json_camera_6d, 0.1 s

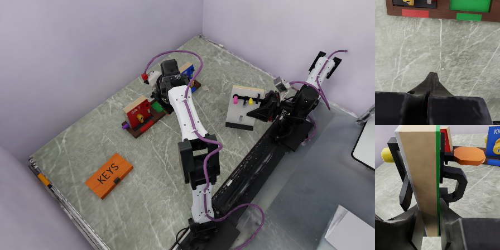R 242 -54 914, -98 -17 8, 17 -66 73, 20. L -79 -58 930, -36 15 92, 65 -66 37, 0. Camera 939, 0 -54 -84
{"right": {"position": [0.242, -0.054, 0.914], "rotation": [0.071, -0.733, -0.676, 0.167, -0.659, 0.733], "gripper": 0.020}, "left": {"position": [-0.079, -0.058, 0.930], "rotation": [-0.665, -0.733, -0.141, 0.653, -0.663, 0.366], "gripper": 0.000}}

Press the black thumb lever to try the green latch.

{"right": {"position": [0.238, -0.054, 0.908], "rotation": [0.068, -0.725, -0.686, 0.170, -0.669, 0.724], "gripper": 0.000}, "left": {"position": [-0.097, -0.045, 0.944], "rotation": [-0.700, -0.700, -0.143, 0.596, -0.682, 0.423], "gripper": 0.000}}
